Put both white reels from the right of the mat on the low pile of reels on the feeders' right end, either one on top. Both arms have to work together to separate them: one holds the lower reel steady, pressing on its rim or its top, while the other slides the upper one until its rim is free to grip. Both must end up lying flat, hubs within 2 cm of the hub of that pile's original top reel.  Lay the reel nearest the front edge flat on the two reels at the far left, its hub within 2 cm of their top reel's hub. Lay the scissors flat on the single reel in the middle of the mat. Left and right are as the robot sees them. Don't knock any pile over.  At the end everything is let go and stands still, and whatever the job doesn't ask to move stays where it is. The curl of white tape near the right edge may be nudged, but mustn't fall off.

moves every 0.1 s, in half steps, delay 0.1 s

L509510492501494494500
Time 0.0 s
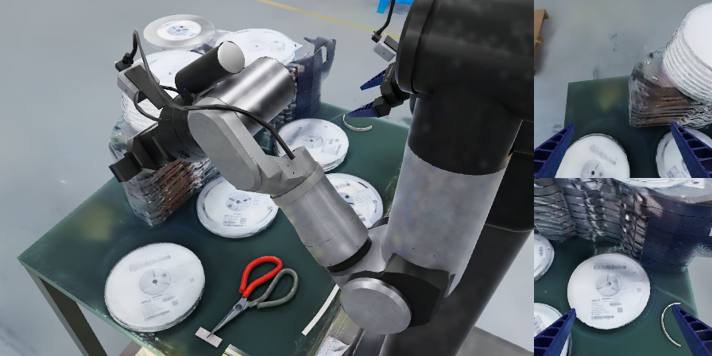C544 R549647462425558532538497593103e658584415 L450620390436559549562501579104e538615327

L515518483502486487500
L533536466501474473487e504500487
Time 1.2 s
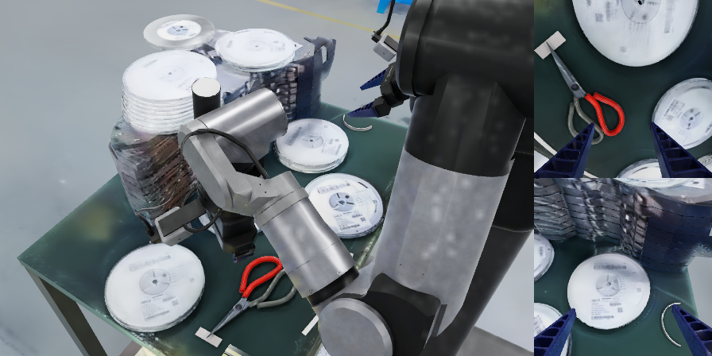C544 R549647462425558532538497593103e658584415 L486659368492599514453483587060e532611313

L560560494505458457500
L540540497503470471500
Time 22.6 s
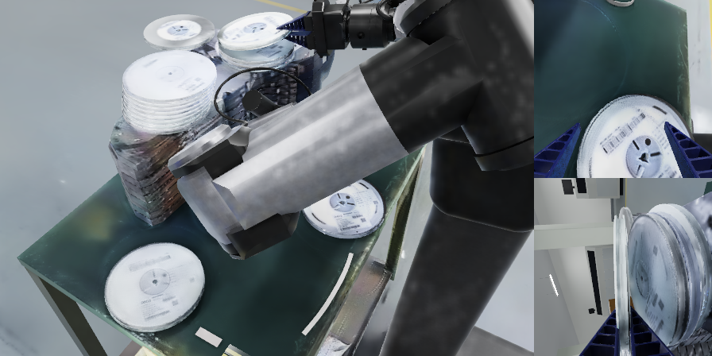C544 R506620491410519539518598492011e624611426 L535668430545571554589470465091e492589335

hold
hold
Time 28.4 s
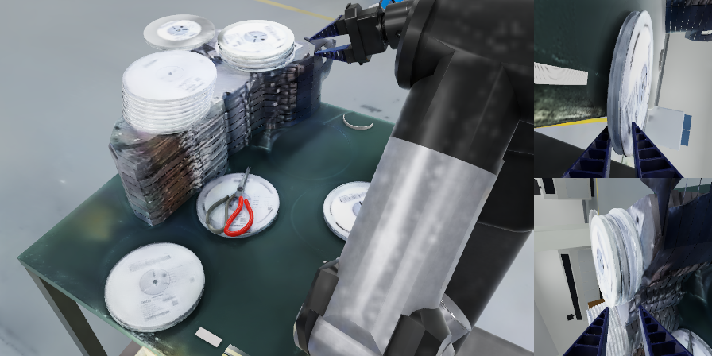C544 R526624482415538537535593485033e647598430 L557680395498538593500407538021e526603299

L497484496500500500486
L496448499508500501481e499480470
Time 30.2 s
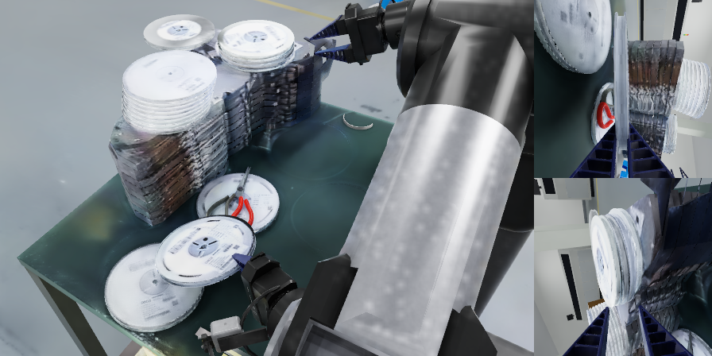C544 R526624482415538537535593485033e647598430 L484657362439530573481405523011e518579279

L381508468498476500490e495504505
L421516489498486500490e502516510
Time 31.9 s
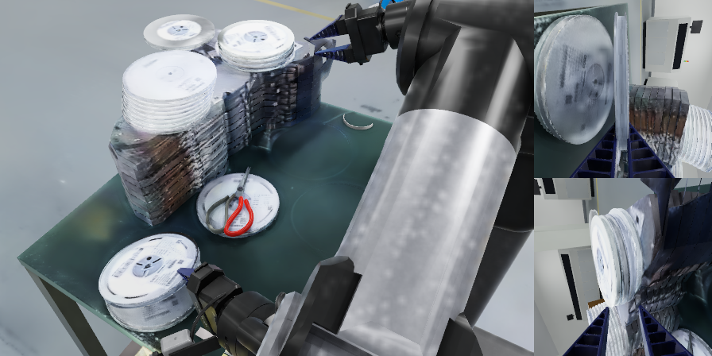C544 R526624482415538537535593485033e647598430 L464661359429531564478405522011e517582282

L502520502499500496507
L502530500495500493517
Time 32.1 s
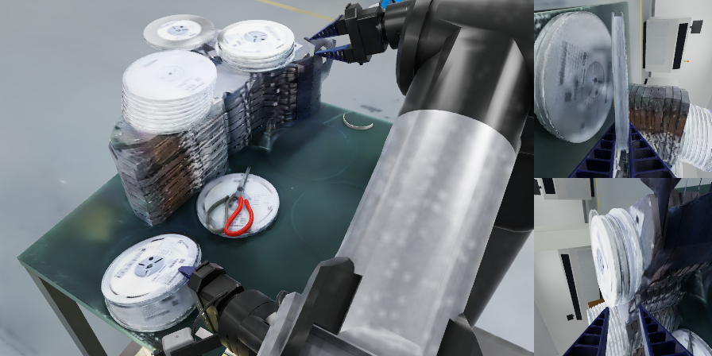C544 R526624482415538537535593485033e647598430 L464662359430532564477405522020e517582282

L504536499492500491512
L511536492493500493512
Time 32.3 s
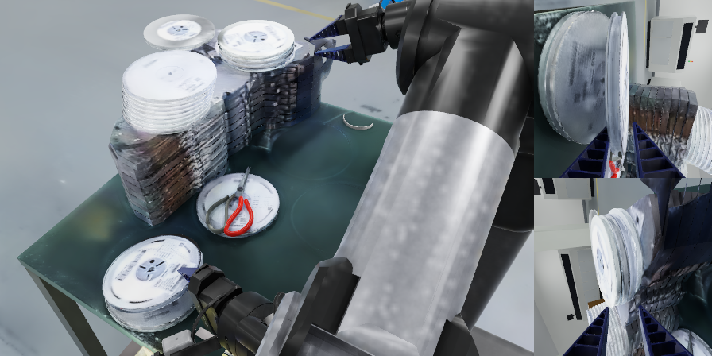C544 R526624482415538537535593485033e647598430 L464666359431536563474407525030e517583283

L518534485493500493506
L532524472495498495500
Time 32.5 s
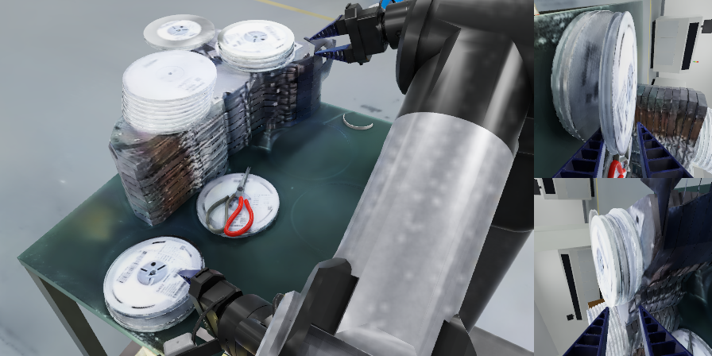C544 R526624482415538537535593485033e647598430 L465669358432538562473408527035e517583283

L542512464
L553476456
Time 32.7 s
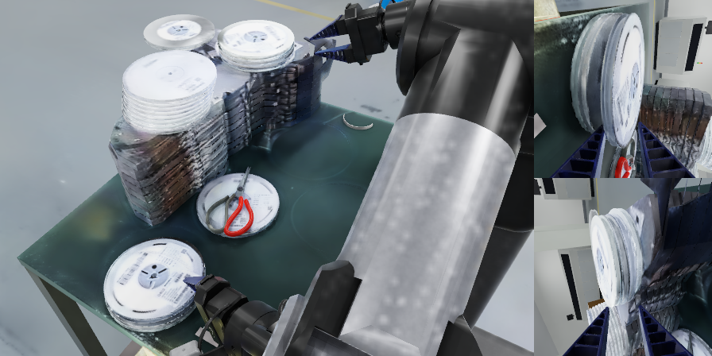C544 R526624482415538537535593485033e647598430 L468670356431539561472408527036e518583282

L554442450
L546446461
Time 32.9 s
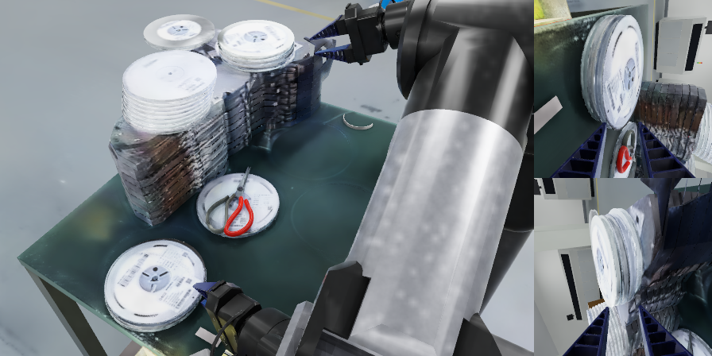C544 R526624482415538537535593485033e647598430 L474663350431539561473408527036e520577278

L534462476e516460473
L518482489e514480485
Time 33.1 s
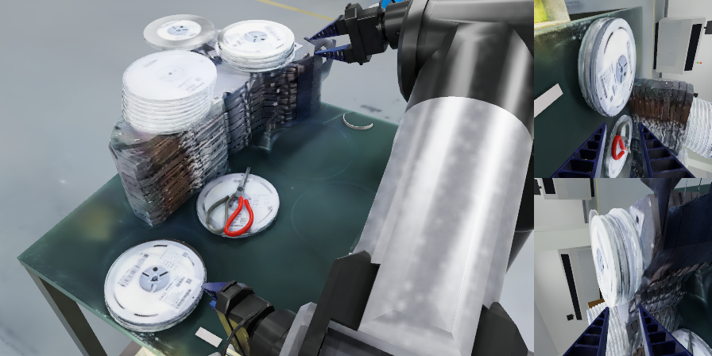C544 R526624482415538537535593485033e647598430 L478659347431539561472408527036e521573275

L507498495
L504504497
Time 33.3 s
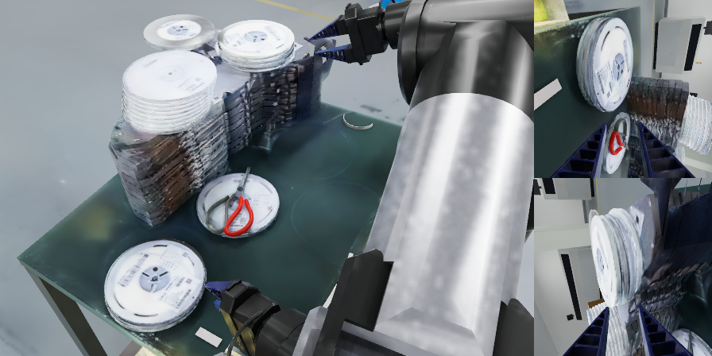C544 R526624482415538537535593485033e647598430 L478658347431539561472408527036e522572274

L504504497
L504504497
L502504498
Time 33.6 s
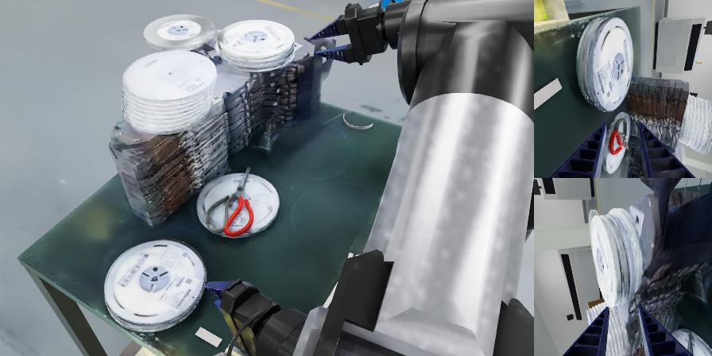C544 R526624482415538537535593485033e647598430 L478658347431539561472408527036e522572274

hold
hold
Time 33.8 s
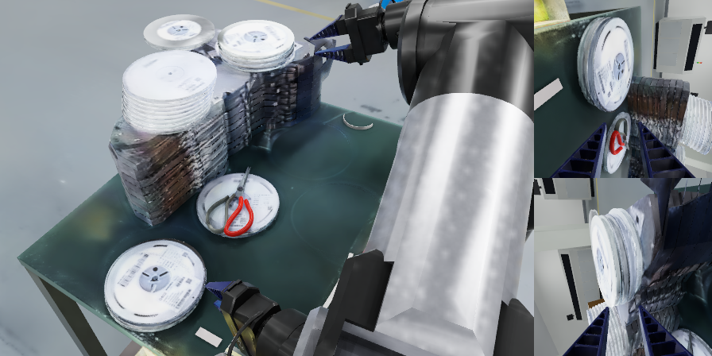C544 R526624482415538537535593485033e647598430 L478658347431539561472408527036e522572274

hold
hold
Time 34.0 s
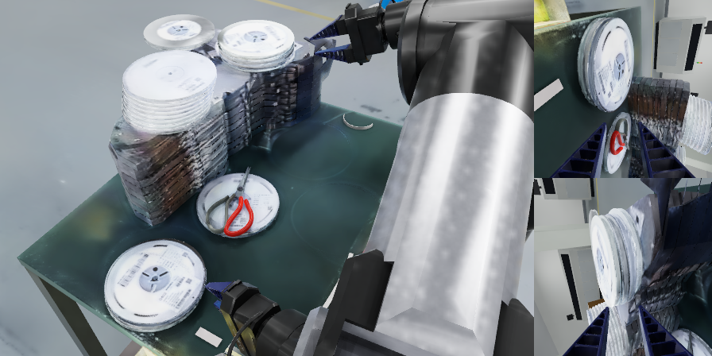C544 R526624482415538537535593485033e647598430 L478658347431539561472408527036e522572274

hold
hold
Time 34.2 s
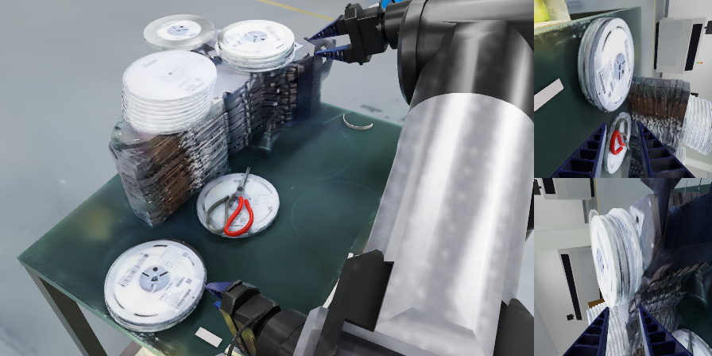C544 R526624482415538537535593485033e647598430 L478658347431539561472408527036e522572274

hold
hold
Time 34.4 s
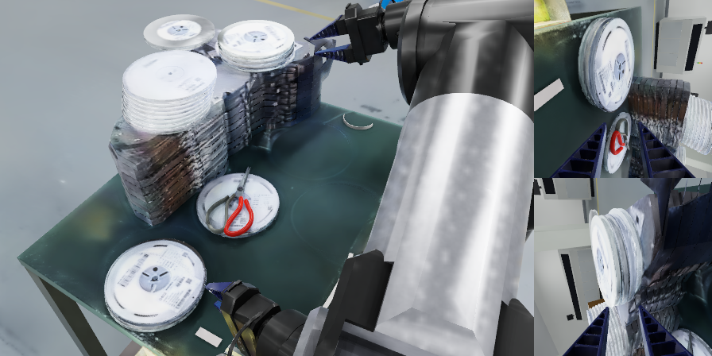C544 R526624482415538537535593485033e647598430 L478658347431539561471408527036e522572274

hold
hold
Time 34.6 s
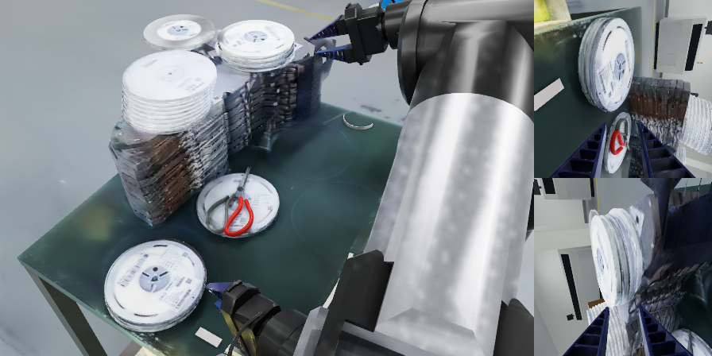C544 R526624482415538537535593485033e647598430 L478659347431540561471408527036e522572274

hold
hold
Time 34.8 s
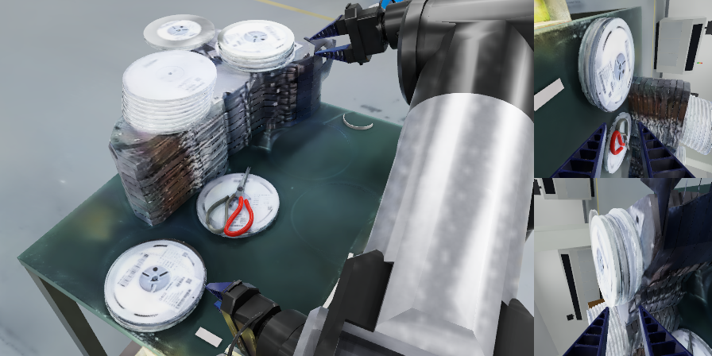C544 R526624482415538537535593485033e647598430 L478659347431540561471408527036e522572274

done
